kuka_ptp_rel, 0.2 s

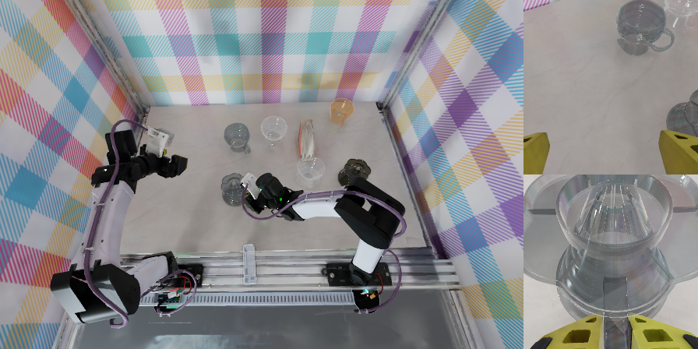R joints 53 103 46 18 -5 1, 264 61 43, 40 67 -63, 82 -56 -8, 13. L joints 9 66 58 -38 26 23, 329 285 220, 69 -32 -65, -42 -91 1, 70. Camera -108 1 854, 50 1 -87, -1 -100 -1

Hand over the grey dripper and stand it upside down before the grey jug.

R: PTP_REL {A1 0.02, A2 0.05, A3 0.05, A4 0.13, A5 0.04, A6 -0.10}
R: GRIP(0.0)
L: PTP_REL {A1 0.01, A2 0.33, A3 0.09, A4 -0.03, A5 0.10, A6 -0.43}
L: GRIP(70.3)
